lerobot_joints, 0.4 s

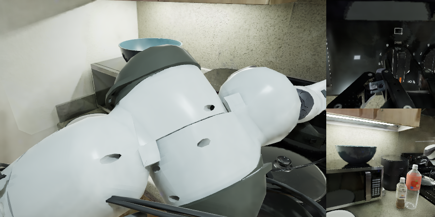R joints -67 51 59 -98 7 193 -50, 805 -305 285, 93 -5 -36, 5 100 0, 34. Camera -13 -332 618, 70 54 -46, 61 -79 0
{"j1.pos": -66.8, "j2.pos": 51.0, "j3.pos": 59.1, "j4.pos": -98.2, "j5.pos": 6.8, "j6.pos": 193.2, "j7.pos": -50.0, "grip.pos": 38}

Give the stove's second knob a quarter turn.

{"j1.pos": -66.8, "j2.pos": 51.0, "j3.pos": 59.1, "j4.pos": -98.2, "j5.pos": 6.8, "j6.pos": 193.2, "j7.pos": -50.1, "grip.pos": 0}
